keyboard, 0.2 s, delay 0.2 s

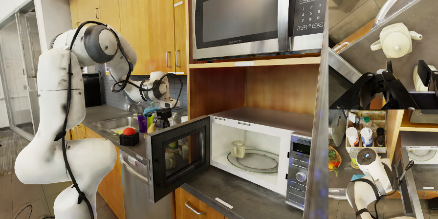R 8 352 1019, 12 99 -2, -4 3 100, 43. Camera 504, -1 19 98, 100 4 0

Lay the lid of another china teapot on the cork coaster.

> f6
